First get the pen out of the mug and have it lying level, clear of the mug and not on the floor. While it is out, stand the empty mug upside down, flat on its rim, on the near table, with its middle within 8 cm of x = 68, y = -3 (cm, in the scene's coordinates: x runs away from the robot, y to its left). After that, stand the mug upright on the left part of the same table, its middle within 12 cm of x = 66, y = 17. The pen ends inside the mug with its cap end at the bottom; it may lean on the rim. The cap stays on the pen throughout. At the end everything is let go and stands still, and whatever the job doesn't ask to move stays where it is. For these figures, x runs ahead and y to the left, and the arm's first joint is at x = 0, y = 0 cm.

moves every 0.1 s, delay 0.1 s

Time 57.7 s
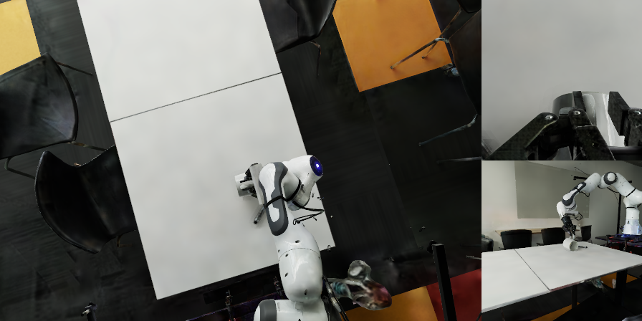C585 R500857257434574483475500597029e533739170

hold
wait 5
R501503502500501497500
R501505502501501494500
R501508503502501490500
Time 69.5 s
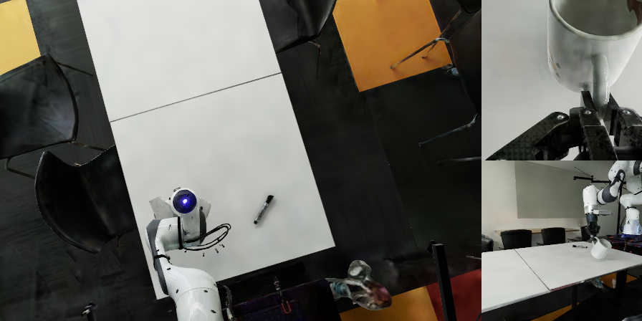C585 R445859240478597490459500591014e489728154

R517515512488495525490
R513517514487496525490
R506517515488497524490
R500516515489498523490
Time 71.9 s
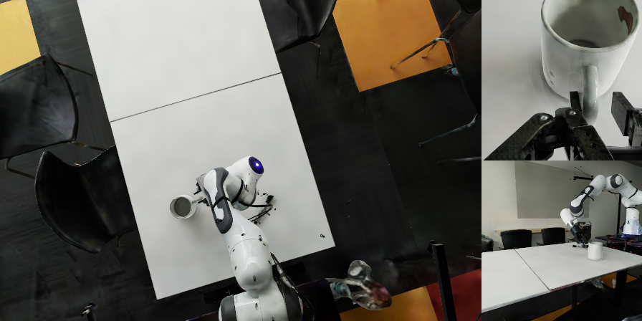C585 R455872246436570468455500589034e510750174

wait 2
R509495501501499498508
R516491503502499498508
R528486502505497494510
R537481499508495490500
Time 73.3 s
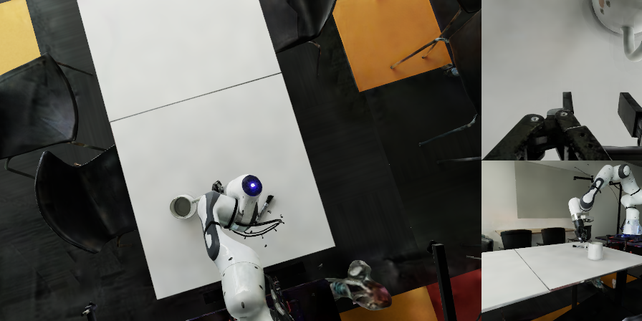C585 R479869241471595488440492579046e504728161

R546494459518489479500
R545494460518488479500
R543495462518488479500
R541496463519488479500
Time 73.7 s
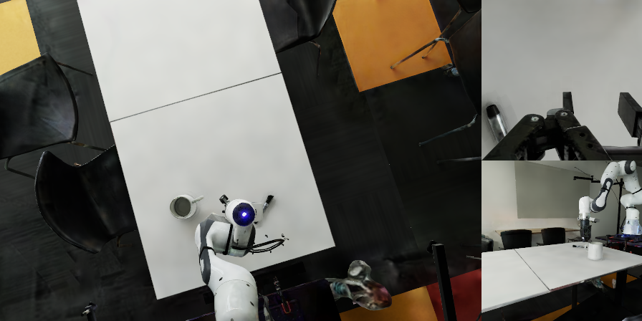C585 R492870233492600503430492571046e500721153

R539498464519489480500
R536500467518490481500
R526498474513492487500
R522500481512493488500
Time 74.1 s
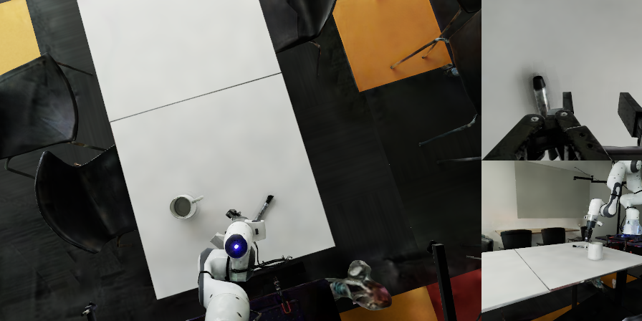C585 R502872224510597520422495563046e493719148

R520503488511494490500
R519505492511494490500
R517507493509495491500
R512505495507496493500
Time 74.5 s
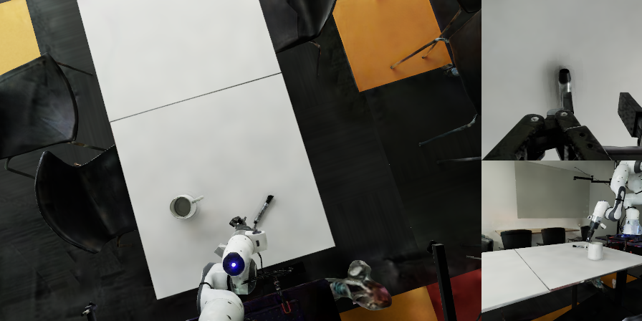C585 R507873221518594529419497559046e487722146

R509504497506496494500
R508503499506496494500
R508503499506496494500
R508504499507497494500
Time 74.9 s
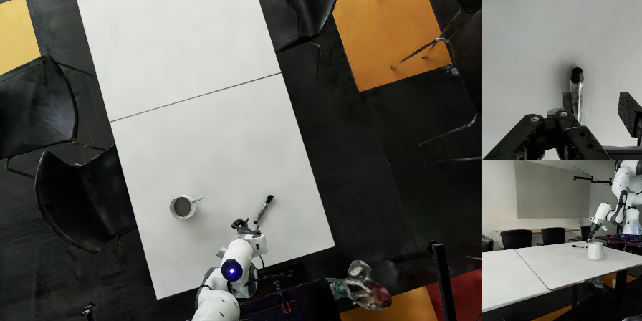C585 R510875220522592533417499556046e482726147

R508505499507497495500
R507504499506497496500
R506501499504498497500
R503498499503499498500
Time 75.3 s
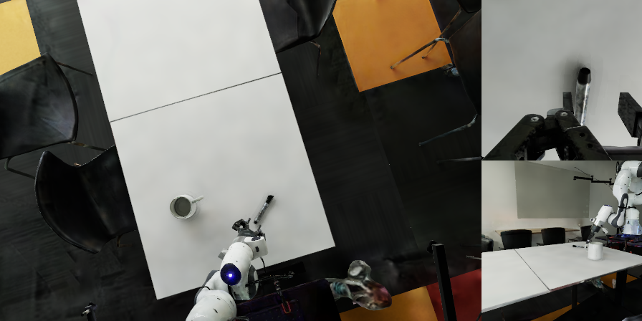C585 R512878220525589537416501555046e479729148

R501496500
R500495501
R500495500
R501496499
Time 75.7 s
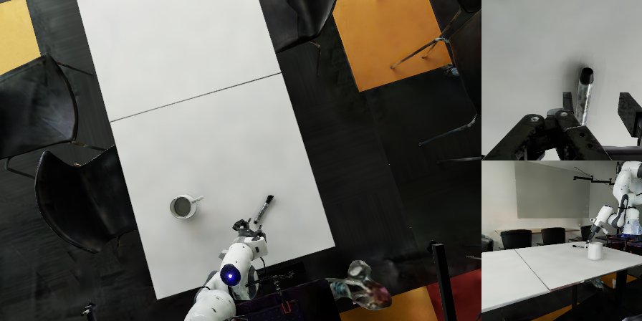C585 R512877221525589538416501554046e478730148

R501498498
R501499498
hold
hold
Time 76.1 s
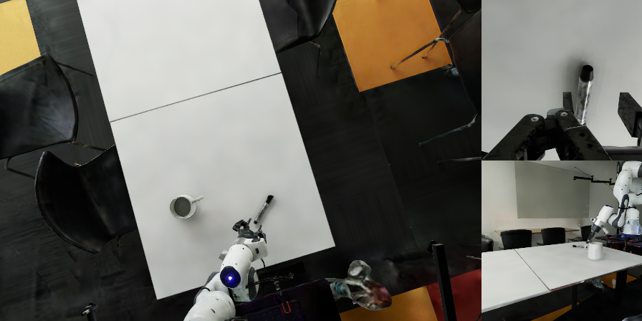C585 R512877220526588539416500554046e478730147

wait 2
R500503501500500500491
R501506502500500500491
R502508502500499500493
R502511503
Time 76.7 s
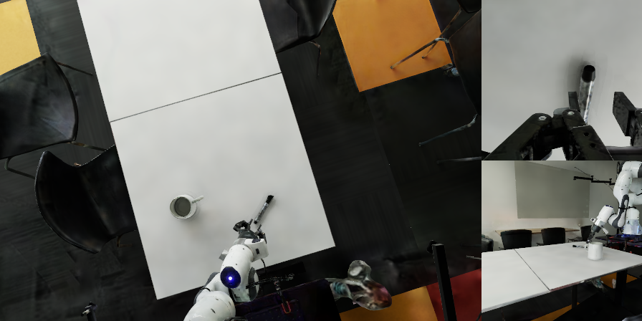C585 R512877220526588540416501554037e477731148

R502513504
R500514505
R499513507
R498514508
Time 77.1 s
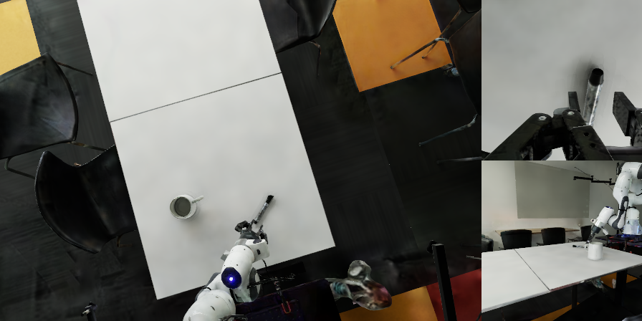C585 R514879219527588540416501554037e477733149

R498514509
R497515509
R498515509
R498516509
